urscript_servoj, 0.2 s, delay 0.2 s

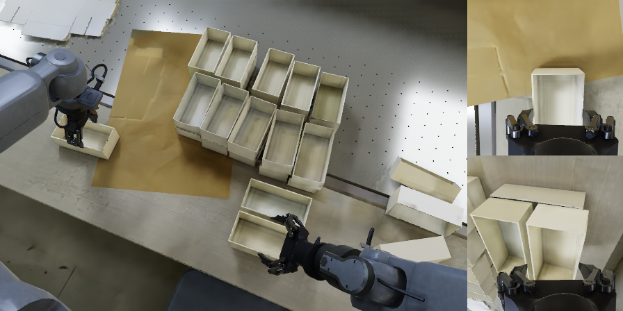R joints 63 53 -123 131 -112 6 -6, 331 16 107, 21 62 -76, -95 -4 -30, 85. L joints 144 15 -94 -80 2 11 71, 424 566 46, -1 13 -99, -100 -9 -1, 77. Camera 115 7 967, 39 16 -90, 38 -92 0
servoj([1.0922, 0.9174, -2.1436, 2.2825, -1.9585, 0.1102, -0.1097]) # right
rq_move(12) # right
servoj([2.5187, 0.2694, -1.6477, -1.4000, 0.0349, 0.1922, 1.2349]) # left
rq_move(36) # left

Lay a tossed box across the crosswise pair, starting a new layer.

servoj([1.0930, 0.9208, -2.1371, 2.2545, -1.9550, 0.1023, -0.0858]) # right
rq_move(14) # right
rq_move(46) # left
